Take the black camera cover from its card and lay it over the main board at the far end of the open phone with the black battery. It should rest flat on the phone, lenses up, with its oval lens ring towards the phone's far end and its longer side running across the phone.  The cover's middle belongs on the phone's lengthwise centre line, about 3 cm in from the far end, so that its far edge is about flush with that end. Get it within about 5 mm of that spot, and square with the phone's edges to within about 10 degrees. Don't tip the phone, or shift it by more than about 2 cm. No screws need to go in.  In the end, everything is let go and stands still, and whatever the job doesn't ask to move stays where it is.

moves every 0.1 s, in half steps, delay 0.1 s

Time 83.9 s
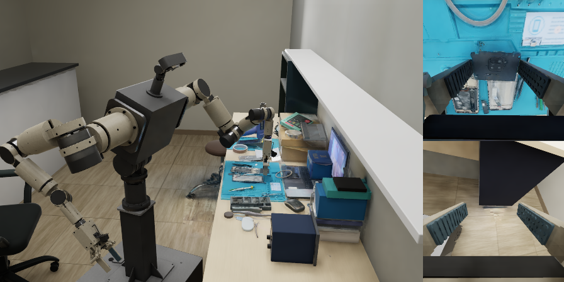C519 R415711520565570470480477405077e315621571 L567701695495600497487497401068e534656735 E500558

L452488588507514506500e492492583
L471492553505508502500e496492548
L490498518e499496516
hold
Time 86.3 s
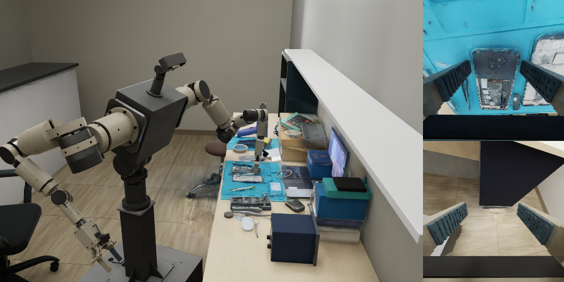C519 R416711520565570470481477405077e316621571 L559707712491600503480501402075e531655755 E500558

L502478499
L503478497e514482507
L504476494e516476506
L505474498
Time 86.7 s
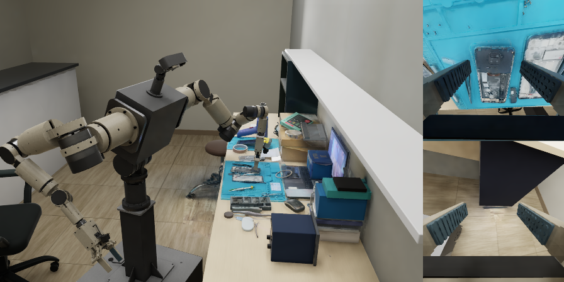C519 R416711520565570470481477405077e316621571 L559702711491600502480501402075e534652754 E500558

L503472497
L502472495
L504474494
L504476494e516470510
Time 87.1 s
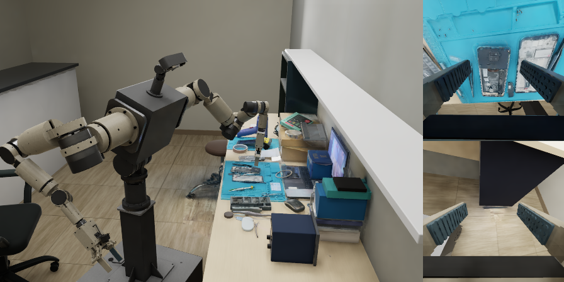C519 R416711520565570470481477405077e316621571 L560696710491600503480501402075e536649754 E500558

L501488497e511476515
L502496504
hold
hold
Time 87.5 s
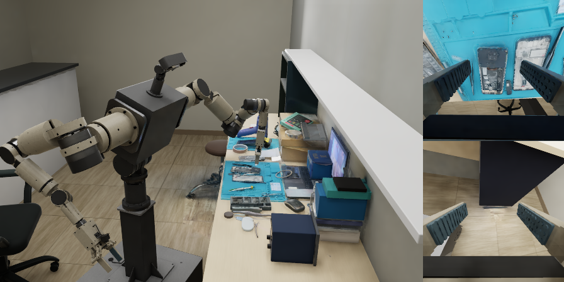C519 R416711520565570470480477405077e316621571 L560694710491600502480501402075e538645755 E500558

hold
hold
hold
hold
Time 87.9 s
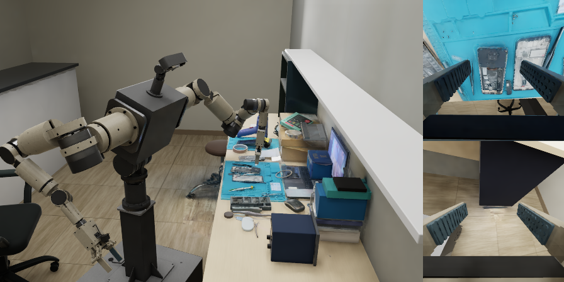C519 R416711520565570470480477405077e316621571 L560694710491600502480501402075e538645755 E500558

hold
hold
hold
hold
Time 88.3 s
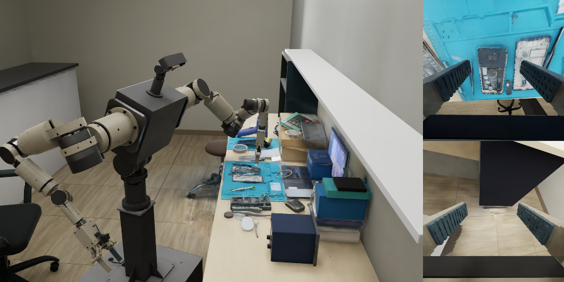C519 R416711520565570470480477405077e316621571 L560694710491600503480501402075e538645755 E500558

hold
hold
hold
hold
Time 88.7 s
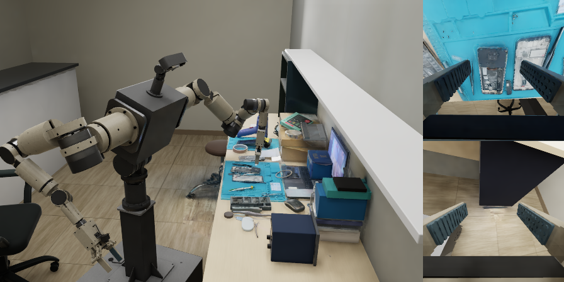C519 R416711520565570470480477405077e316621571 L560694710491600503480501402075e538645755 E500558

done
